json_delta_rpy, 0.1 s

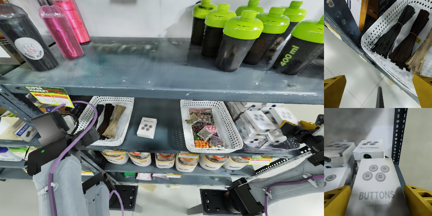R 277 -537 149, 99 3 -14, 3 -100 -4, 72. L 164 367 138, 52 44 -74, 64 -77 -1, 93. Camera -57 27 584, 67 2 -74, 4 -100 0

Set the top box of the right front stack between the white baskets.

{"right": {"grip": 0.34}, "left": {"position": {"x": 0.0, "y": 0.0, "z": -0.5}}}
